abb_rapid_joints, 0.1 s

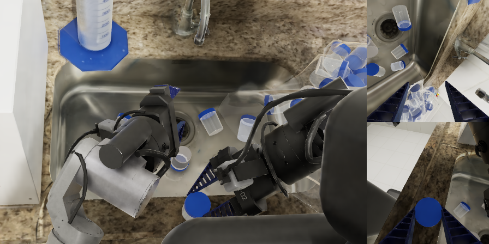R joints -62 -59 68 -127 -96 45 -131, 195 40 227, -26 72 -65, 94 35 0, 44. L joints -2 21 -18 -134 23 62 -32, 393 55 217, 69 -45 -57, 70 20 69, 67. Camera 3 207 954, 43 -19 -88, -8 -98 17
T_ROB_R: MoveAbsJ [-62.2,-58.8,67.9,-126.6,-95.5,45.0,-131.3], vmax, fine, tool0;
T_ROB_R: g_MoveTo 44.3;
T_ROB_L: MoveAbsJ [-2.0,21.5,-17.8,-134.2,23.0,62.0,-31.7], vmax, fine, tool0;
T_ROB_L: g_MoveTo 66.8;

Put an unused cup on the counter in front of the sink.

T_ROB_R: g_MoveTo 32.4;
T_ROB_L: MoveAbsJ [-1.2,18.1,-14.2,-126.1,33.1,66.0,-37.3], vmax, fine, tool0;
T_ROB_L: g_MoveTo 66.1;
